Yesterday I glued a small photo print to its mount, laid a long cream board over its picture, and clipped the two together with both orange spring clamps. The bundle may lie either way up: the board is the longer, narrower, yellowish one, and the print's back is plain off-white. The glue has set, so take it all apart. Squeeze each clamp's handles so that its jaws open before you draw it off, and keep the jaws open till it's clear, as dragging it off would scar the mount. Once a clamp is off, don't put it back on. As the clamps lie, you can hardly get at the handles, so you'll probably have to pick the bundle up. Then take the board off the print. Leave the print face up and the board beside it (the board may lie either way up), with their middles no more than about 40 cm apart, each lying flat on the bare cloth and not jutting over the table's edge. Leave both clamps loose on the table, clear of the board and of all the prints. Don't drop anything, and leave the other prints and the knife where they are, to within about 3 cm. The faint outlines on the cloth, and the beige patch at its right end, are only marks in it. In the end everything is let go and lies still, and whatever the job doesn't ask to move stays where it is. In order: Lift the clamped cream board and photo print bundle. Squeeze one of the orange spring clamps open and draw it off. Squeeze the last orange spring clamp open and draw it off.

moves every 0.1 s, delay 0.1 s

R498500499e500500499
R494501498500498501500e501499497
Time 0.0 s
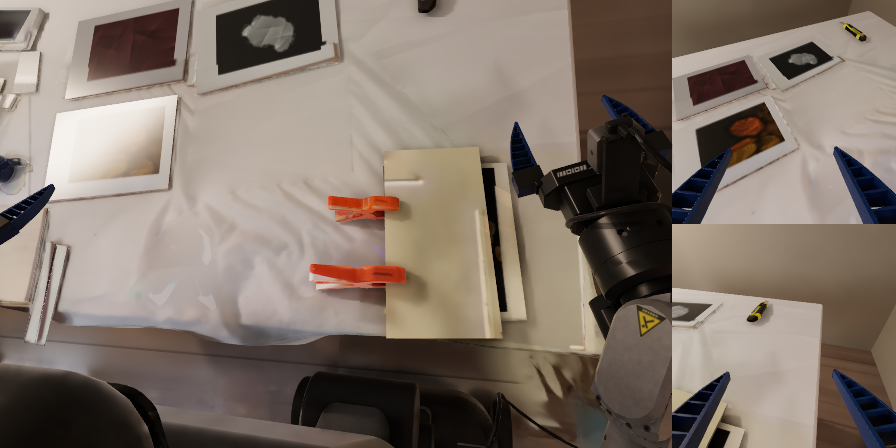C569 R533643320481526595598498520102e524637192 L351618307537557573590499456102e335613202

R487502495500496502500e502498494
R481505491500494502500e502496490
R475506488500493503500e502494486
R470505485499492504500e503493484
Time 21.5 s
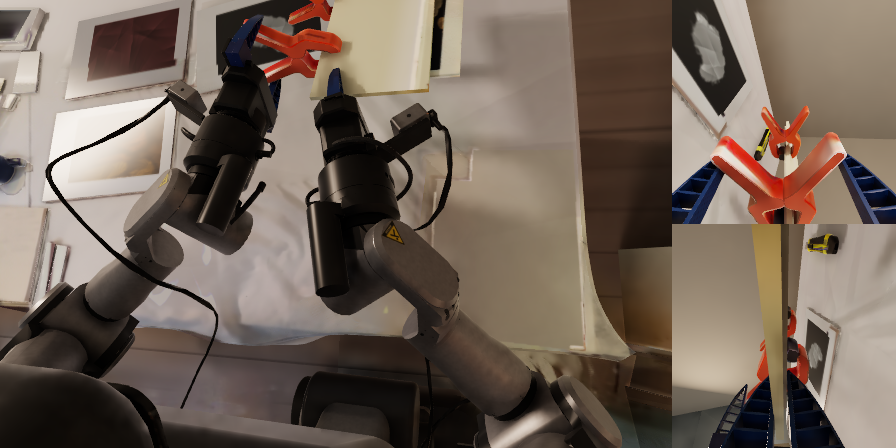C569 R462632340484521596503598480010e518639225 L437635357521521596514403519102e369631253

hold
L499501499500500500460
L499501499500500500460
L500500500501500500460
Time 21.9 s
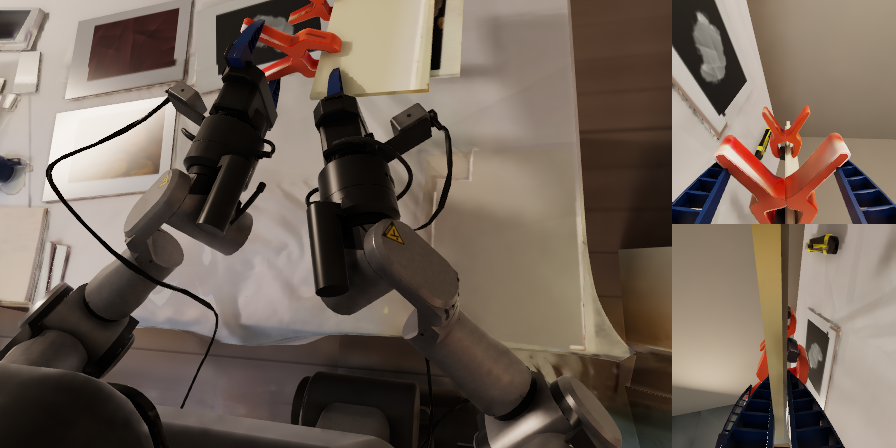C569 R462632340484521596503598480010e518639225 L437635357521522595514403519079e369632253

L500498500501500500460
L500500500500500500460
L500501500500500500460
L500500500500500500460
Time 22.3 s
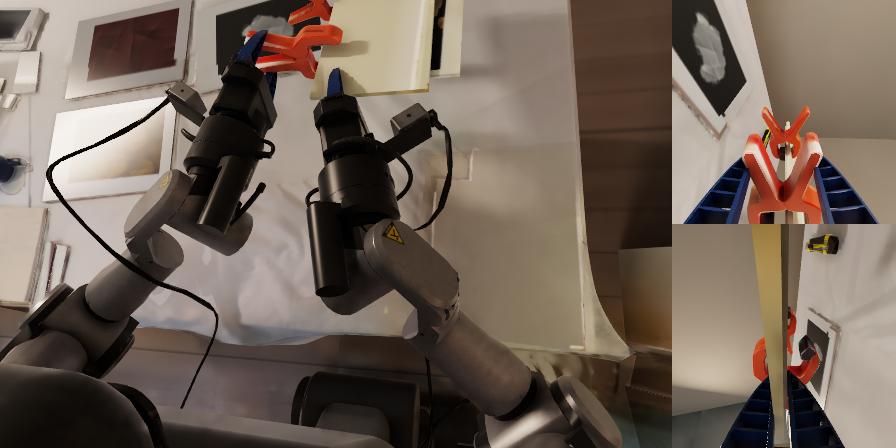C569 R462632340484521596503598480010e518639225 L437635357521521596514403518054e369632253

L500500500500500500460
L500500500500500500460
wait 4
L494500501
L488500501
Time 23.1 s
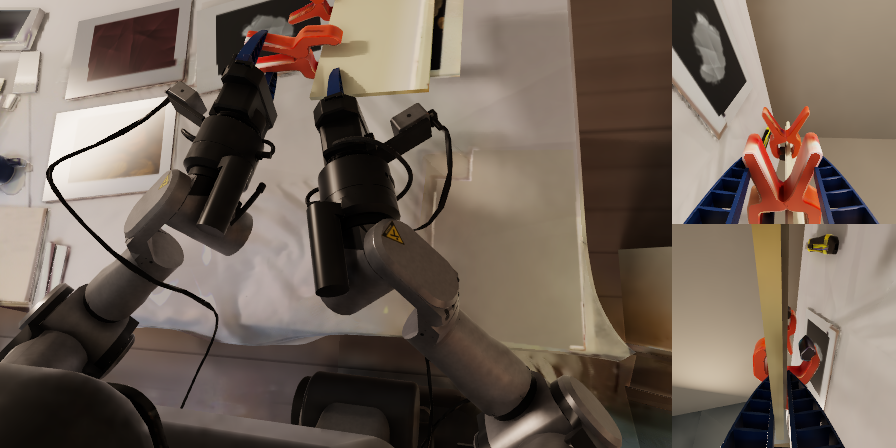C569 R462632340484521596503598480010e518639225 L436635357521521596514403518054e368631252

L484500502
L485500502
L485500502
L485500502
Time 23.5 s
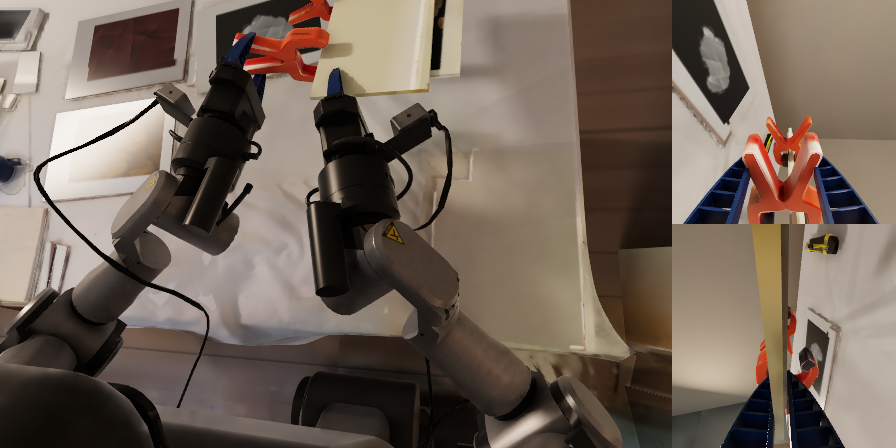C569 R462632340484521596503598480010e518639225 L431635357521521596515403518054e365630251

L485500502
L486500502
L486500501499499500490
L485500499498499500490
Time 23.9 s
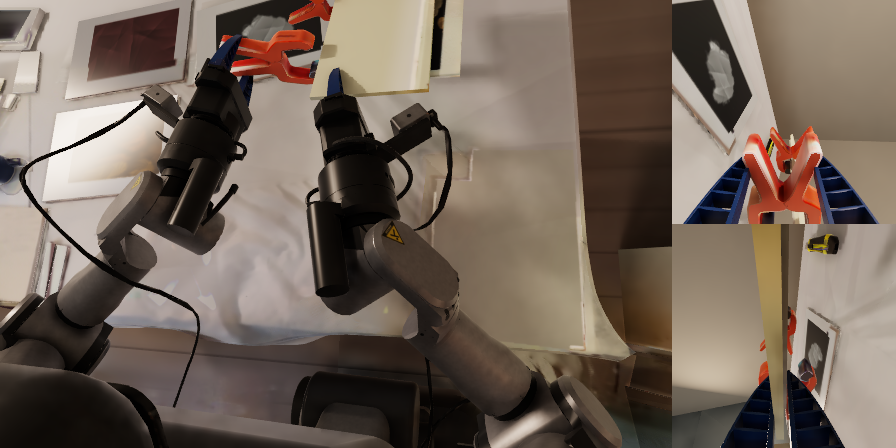C569 R462632340484521596503598480010e518639225 L425636358520522595514403519054e359629249

L485501498497500500490
L484501498
L484501498498500500490
L485501498497499500490
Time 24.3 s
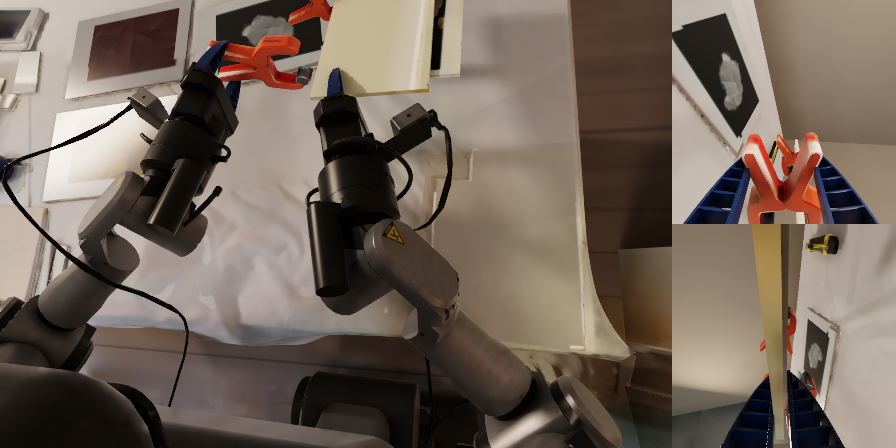C569 R462632340484521596503598480010e518639225 L419637357520525595514404523054e355626248

L488500499
L491501495495500500490
L491504491492500500490
L491501490492499500490
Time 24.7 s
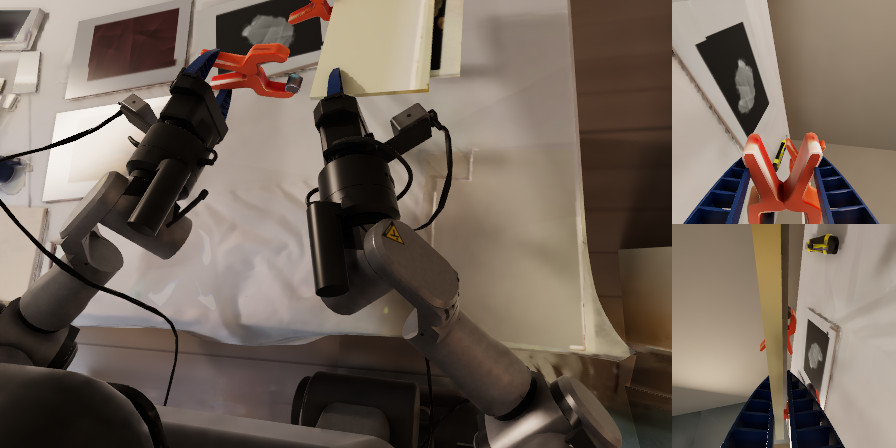C569 R462632340484521596503598480010e518639225 L414639354519533592514406531054e350623248

L492501490492499500490
L495500493495500500490
L494500494495500501490
L493502491492499501490
